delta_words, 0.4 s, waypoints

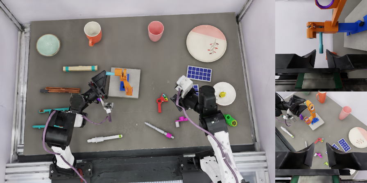R 156 1193 307, -64 50 59, 68 0 74, 43. L -155 1299 427, 76 -3 65, 1 100 3, 39. Camera 1441, 0 97 26, 100 0 0

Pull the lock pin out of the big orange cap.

R right 0 open 1 L down 1 tipnear 1 tipright 1 close 39
